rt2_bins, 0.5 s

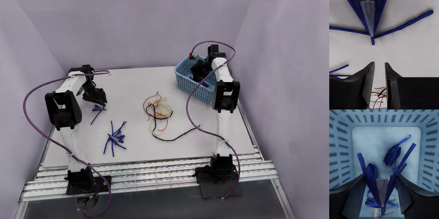R 571 -305 91, 44 47 -76, 74 -67 2, 51. L 446 276 61, 5 -1 -100, 96 -28 5, 20. Camera -186 -46 864, 57 -4 -82, -8 -100 -1

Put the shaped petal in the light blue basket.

0 128 127 128 129 127 128 121 128 128 128 128 129 128 194
